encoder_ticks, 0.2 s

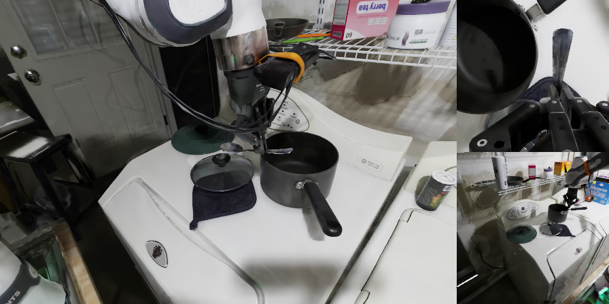R joints -5 -6 -15 -128 -9 130 -115, 505 -201 182, 9 -12 -99, -98 -20 -7, 9. Camera 200 -460 449, 53 63 -57, 73 -68 -8
1995,1983,1880,593,1947,3526,740,9

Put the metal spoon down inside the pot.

2011,2082,1908,726,1785,3527,820,0
